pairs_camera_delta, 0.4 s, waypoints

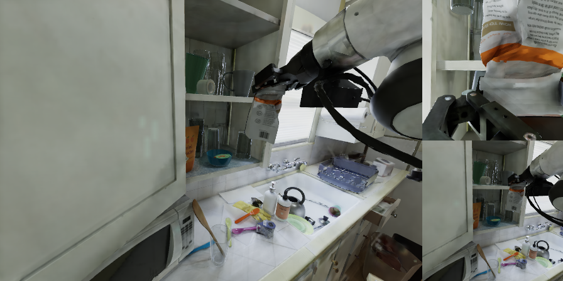R 159 -146 425, -33 8 94, -94 6 -33, 80. Camera 646, 5 -96 -27

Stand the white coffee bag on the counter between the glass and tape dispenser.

position x=+45 y=+168 z=+63 rotation rx=-0.1 ry=+24.6 rz=+5.7 grip=-40
